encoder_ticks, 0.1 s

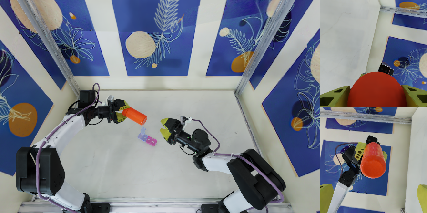R joints 30 91 29 68 -29 89, 321 -31 224, 52 85 9, 11 4 -99, 89. L joints -2 95 72 -21 62 -58, 398 141 243, 31 -89 -34, 26 -27 93, 50. Camera -73 -30 860, 63 1 -78, 0 -100 -1
2386,3087,2379,2820,1720,3057,89,2026,3130,2869,1808,2750,1391,50

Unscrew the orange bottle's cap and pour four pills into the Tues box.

2413,3116,2411,2819,1740,3052,91,2026,3130,2869,1806,2750,1391,39
